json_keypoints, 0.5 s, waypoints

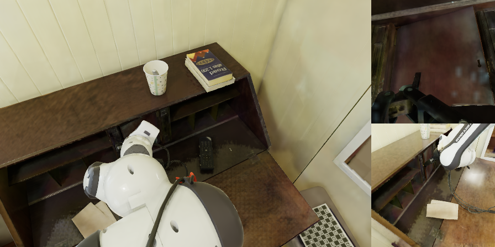R 722 -70 132, 70 -12 -70, 17 99 1, 89. Camera 148 -2 897, 57 -28 -77, -44 -90 0
{"arm": {"points": [637.6, -55.3, 215.9, 712.6, -123.1, 131.4, 731.3, -16.1, 132.0]}}

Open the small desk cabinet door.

{"arm": {"points": [571.5, -80.4, 220.4, 632.0, -156.1, 131.2, 665.0, -52.9, 131.8]}}
